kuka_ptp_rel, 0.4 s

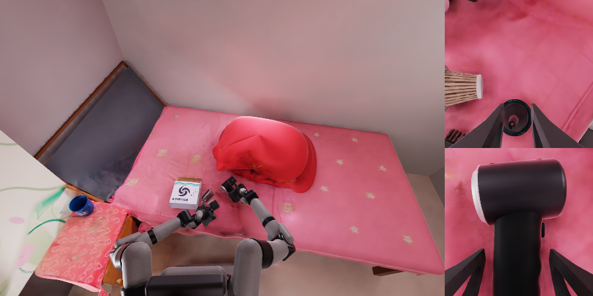R joints -20 39 -33 -90 24 39 -21, 527 -178 29, 44 37 -82, 64 -77 0, 60. L joints -19 33 -58 -110 22 42 -5, 387 -53 43, 32 -56 -76, -88 -48 -1, 25. Camera -41 -69 1214, 62 -3 -79, -3 -100 2

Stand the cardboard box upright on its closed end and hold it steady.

R: PTP_REL {A1 -0.32, A2 1.79, A3 0.25, A4 -3.16, A5 1.76, A6 1.71, A7 0.57}
R: GRIP(61.9)
L: PTP_REL {A1 -0.57, A2 1.68, A3 0.44, A4 -3.19, A5 1.45, A6 1.49, A7 0.48}
L: GRIP(25.7)
